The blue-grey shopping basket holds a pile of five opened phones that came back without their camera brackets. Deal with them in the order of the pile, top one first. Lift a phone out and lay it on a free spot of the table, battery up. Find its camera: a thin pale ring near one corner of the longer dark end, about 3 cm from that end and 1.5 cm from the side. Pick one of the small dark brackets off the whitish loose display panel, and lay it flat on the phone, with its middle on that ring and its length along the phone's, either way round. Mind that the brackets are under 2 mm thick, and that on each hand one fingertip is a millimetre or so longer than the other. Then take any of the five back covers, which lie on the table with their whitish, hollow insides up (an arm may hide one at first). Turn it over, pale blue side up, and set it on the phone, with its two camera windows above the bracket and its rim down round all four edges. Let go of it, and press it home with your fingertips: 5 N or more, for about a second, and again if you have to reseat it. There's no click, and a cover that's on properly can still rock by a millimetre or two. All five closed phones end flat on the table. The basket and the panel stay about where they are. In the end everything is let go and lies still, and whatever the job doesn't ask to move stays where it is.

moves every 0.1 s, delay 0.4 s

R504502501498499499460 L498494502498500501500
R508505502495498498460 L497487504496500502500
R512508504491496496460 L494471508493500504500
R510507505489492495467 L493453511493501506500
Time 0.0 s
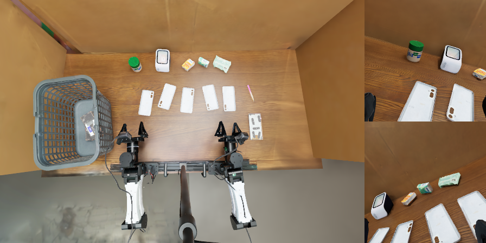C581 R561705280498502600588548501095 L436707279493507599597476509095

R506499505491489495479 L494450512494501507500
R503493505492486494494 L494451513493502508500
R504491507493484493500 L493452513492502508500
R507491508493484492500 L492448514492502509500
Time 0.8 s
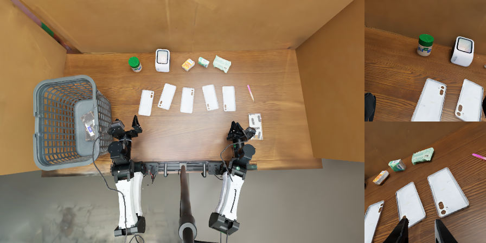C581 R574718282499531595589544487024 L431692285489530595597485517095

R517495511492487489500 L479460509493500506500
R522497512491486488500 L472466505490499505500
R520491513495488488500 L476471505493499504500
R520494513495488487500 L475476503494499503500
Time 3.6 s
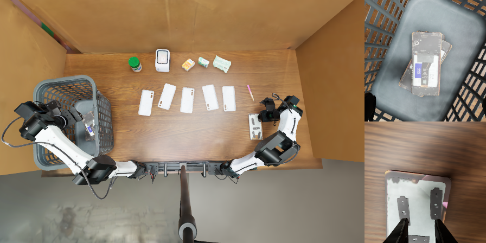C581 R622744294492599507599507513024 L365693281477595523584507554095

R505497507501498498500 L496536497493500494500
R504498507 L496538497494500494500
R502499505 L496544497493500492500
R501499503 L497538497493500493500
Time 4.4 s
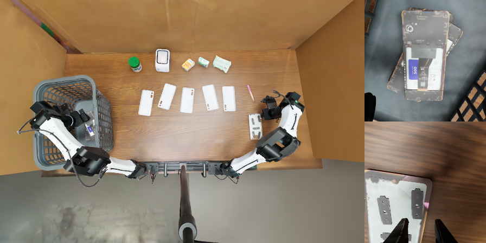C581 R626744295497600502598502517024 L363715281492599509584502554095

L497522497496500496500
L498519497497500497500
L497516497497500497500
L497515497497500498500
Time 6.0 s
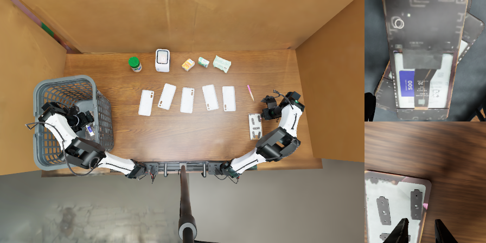C581 R627744295498600502598502518024 L363731280502600499584499554095

R499508498500502500500 L500503500
R498515495500503500500 L500505500
R496522491499505501500 L501510498
R493527486497506502500 L502515497
R494520488498505502500 L502512497
R495514490498504502500 L502511497
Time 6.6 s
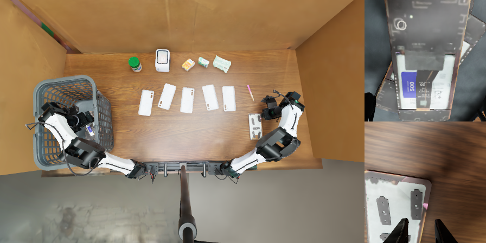C581 R627744296498600503598501518024 L362731280501600500584499554095

R496509492498503501500 L501511498
R497508494 L501510498
R497508493 L502510498
R497508493 L501509499
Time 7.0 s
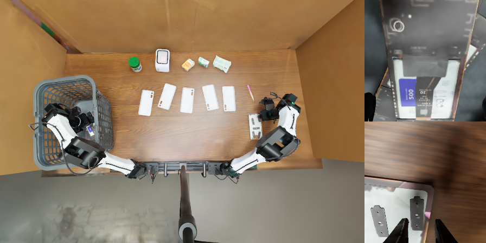C581 R626749294498600502599502515024 L362735280501600500584499554095

R497506494 L502508499
R499503497 L502509499
L502509499
L502509499
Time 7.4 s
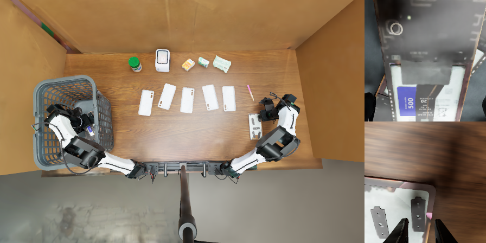C581 R625750294498600502599502514024 L362738280501600500584499554095

L501506499
L501503499
L501501499
hold
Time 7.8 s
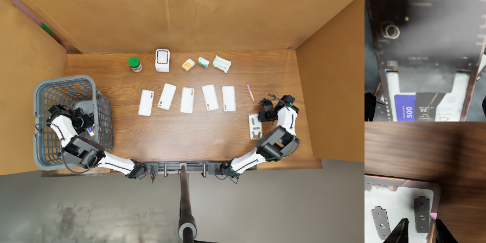C581 R625752293497600501599503513024 L362741280501600500584499554095

hold
L501501499500501500494
L501500499500501500494
L501500500500500499487
L502500500501500499487
L502500501501500499487
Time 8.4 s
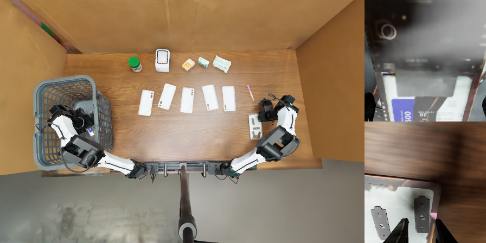C581 R625752293497600501599503513024 L362742280501600499584499554094

L503500501501500499487
L503500502501500499487
L503500501501500499494
L503500502501500499494
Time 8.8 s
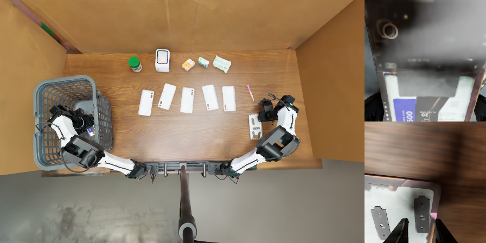C581 R625752293497600501599503513024 L362742279500600498585501553078

L503500501501500499494
L503500501501500499504
L503500501
L502500501
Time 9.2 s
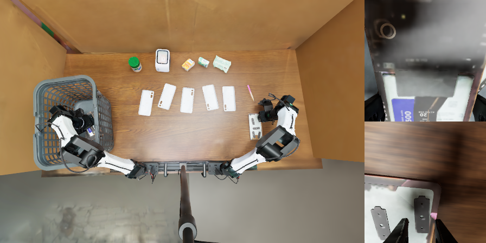C581 R625752293497600501599503513024 L362742279500600498585501553076

L502500502
L502500502
L502500502
L502500501
L502500502
L501500501
L501500501
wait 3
L499489502503500502500
L497478504505500504500
L498463503503500503500
L496450501501500504500
L488447502501500508500
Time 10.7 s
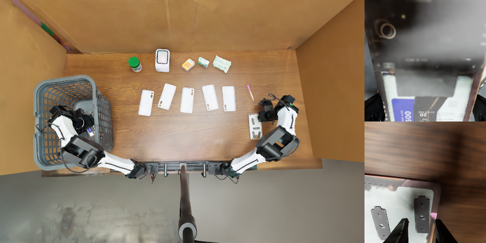C581 R625752293497600501599503513024 L362742279501600499585500553076

L477440507506500516500
L477434505508500519500
L480426503509500521500
L479433503508500521500
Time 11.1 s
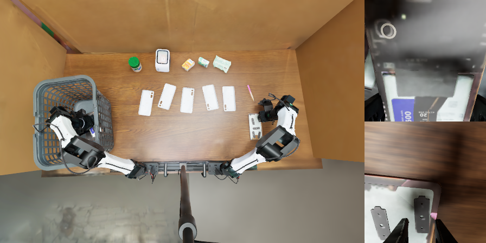C581 R625752293497600501599503513024 L368738278511599498584492554076

L481434502508500521500
L482434500507499520500
L483429500508499521500
L482435500508499521500
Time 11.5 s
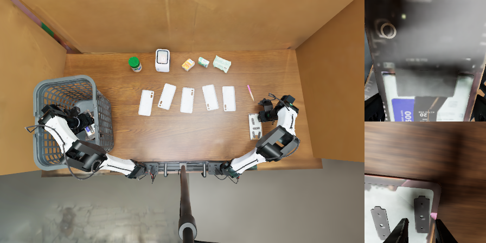C581 R625752293497600501599503513024 L366727279504600505584494553076

L484432500509499522500
L485431499509498521500
L485426498509498522500
L486432497508498521500
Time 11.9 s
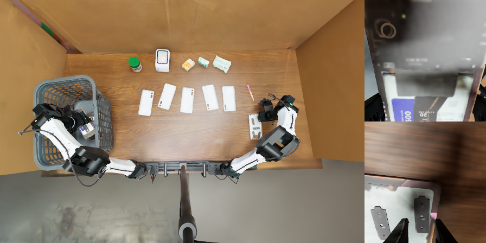C581 R625752293497600501599503513024 L366715280496599511585497553076

L487431497508498521500
L488430496509498521500
L489425496510497522500
L490432495508497521500
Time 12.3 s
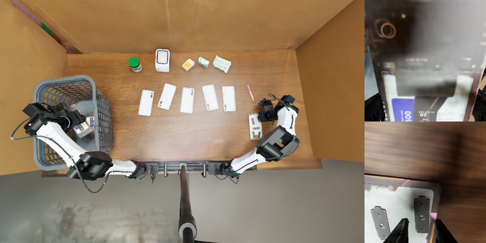C581 R625752293497600501599503513024 L365703281487597519585501553076

L496431496509497520500
L502431497509498519500
L504433498509498518500
L513435502511498517500
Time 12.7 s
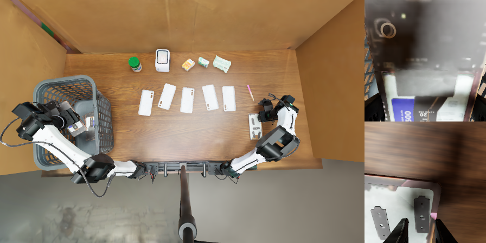C581 R625752293497600501599503513024 L364691281479594526585505553076

L521439504511498515500
L521446503510498513500
L525453505510498510500
L528459505509498508500
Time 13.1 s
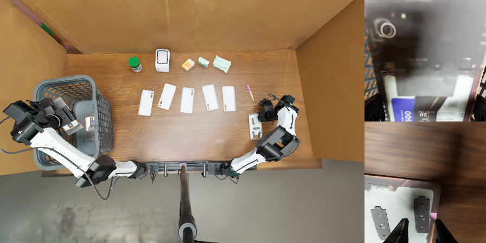C581 R625752293497600501599503513024 L366680283473591532585507552076

L534463507509498506500
L522466502508497507500
L523469501508496507500
L526474502507496505500
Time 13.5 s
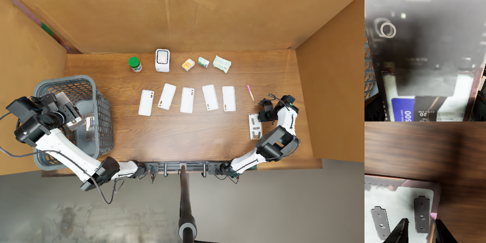C581 R625752293497600501599503513024 L376673287473588539587505549076

L533477505507497504500
L523478502506496505500
L523478502507496504500
L525478503507496503500
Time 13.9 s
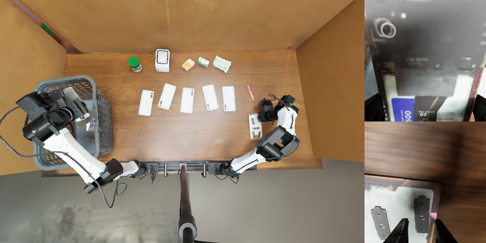C581 R625752293497600501599503513024 L387670291477587544589500546076

L531479506507497503500
L522478503507496504500
L522480502507495503500
L524481502507495503500
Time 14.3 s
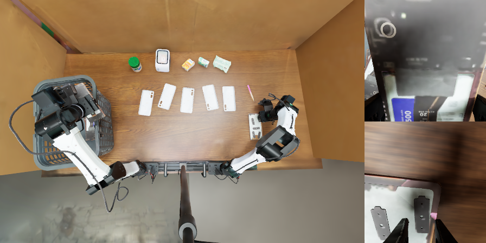C581 R625752293497600501599503513024 L399670295483587547590494543076

L530482504507496503500
L517481502508495505500
L514483499507494505500
L518487497506494505500
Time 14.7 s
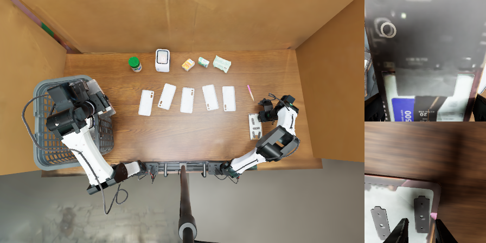C581 R625752293497600501599503513024 L411670299491587548591488539076

L525490498506495505500
L525494496505495506500
L521496493504493506500
L519498491504492507500
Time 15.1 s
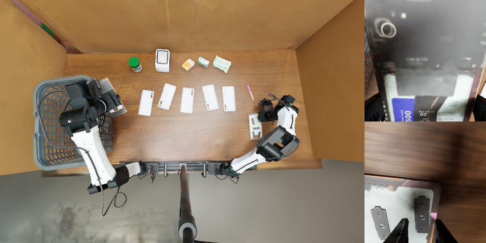C581 R625752293497600501599503513024 L424672301497588548592484536076

L506492494506492508500
L505493494506492508500
L507496493505492508500
L514501490504493508500
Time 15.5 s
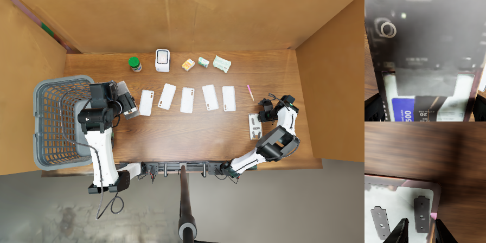C581 R625752293497600501599503513024 L438677299502590544593482533076

L507497494505492508500
L506497496506492508500
L508498496506492508500
L514502494505493507500
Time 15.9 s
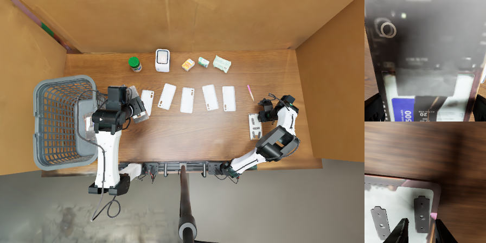C581 R625752293497600501599503513024 L447683296502592539593484533076

L507497498507493507500
L507498500507493506500
L510500500507493507500
L516504498506494506500
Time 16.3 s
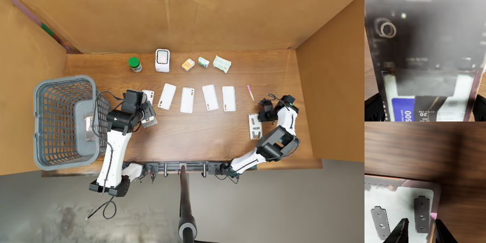C581 R625752293497600501599503513024 L457691291502595532594487533076

L510500502507494506500
L510502504506493506500
L513506504505494507500
L519512503504495507500
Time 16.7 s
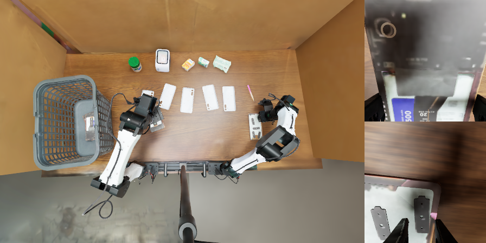C581 R625752293497600501599503513024 L465697287502596527594489533076

L512508506505495506500
L513507507505494506500
L516508506505495505500
L523513504504496505500
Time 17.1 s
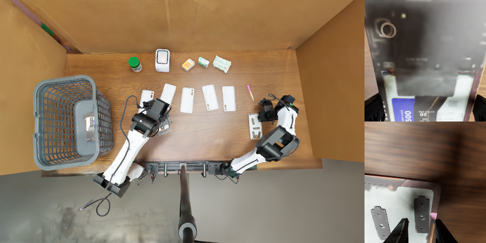C581 R625752293497600501599503513024 L474702282502598522594491533076

L516509506505496505500
L518509506505496504500
L521510505505496503500
L527514503503497503500
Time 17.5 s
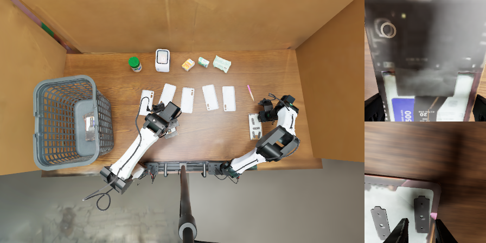C581 R625752293497600501599503513024 L482709279501599516594494533076

L520510504504497503500
L521510505504497502500
L524510506505497501500
L529514504503498502500
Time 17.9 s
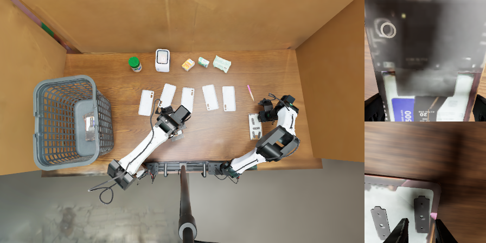C581 R625752293497600501599503513024 L491716276500599512594497533076

L524510505504498502500
L526508507505498501500
L531506509506498499500
L537509508505498499500
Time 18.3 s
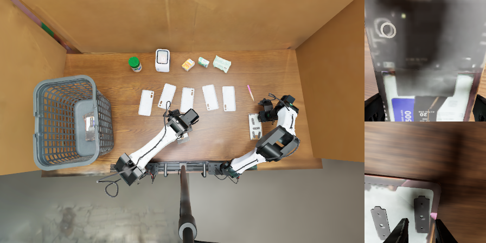C581 R625752293497600501599503513024 L499724272499600506594499533076

L532503511506498498500
R500501500 L531505512506498498500
R500502499500500501500 L531509512507498498500
R500503499 L532512512507499498500
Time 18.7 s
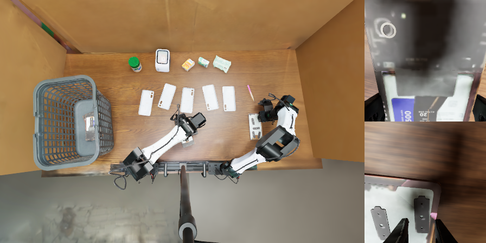C581 R625752293497600501599503513024 L506732268496600498595504532076

R500505499499500501500 L525516512507499498500
R500506498 L520515515508499498500
R500507498498501502500 L514513516508498499500
R500508497 L506514513508499501500
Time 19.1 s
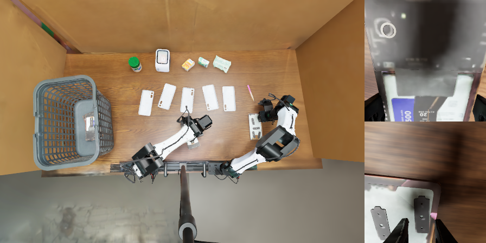C581 R625752293497600501599503513023 L514740265497600494595505532076

R500509497498501502500 L503513512508499502500
R499510497498500502500 L501511512508499503500
R499511497497500503500 L501508513508499502500
R498511497497500503500 L502504514508499502500
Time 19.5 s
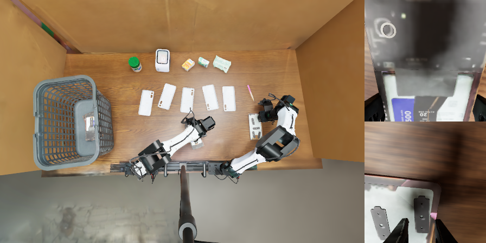C581 R625752293497600501599503512023 L520748265501600493595502533076

R498513497497500503500 L502502514508499502500
R498514496497500503500 L502503514508499502500
R498515496497500503500 L502504514508499502500
R497516496496500503500 L501505514508499502500
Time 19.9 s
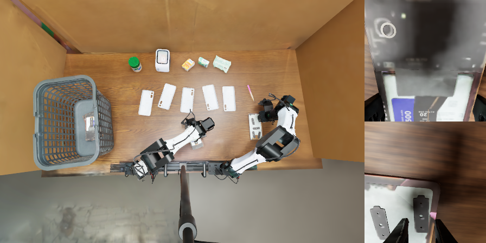C581 R625752293497600501599503512023 L520753265500600493594502533076

R497516495496500504500 L501504514508500502500
R497516496496500504500 L500503513508500503500
R498515496496500503500 L499502512507500503500
R498514496497500503500 L499502512507500503500
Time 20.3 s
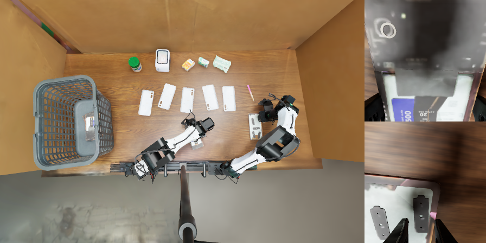C581 R625752293497600501599503512023 L520754265501600493594502533076

R498513497497500503500 L499502512507500503500
R498510497498500502500 L499502512507500503500
R499505499 L499502512507500503500
R500504499 L499501510506500503500
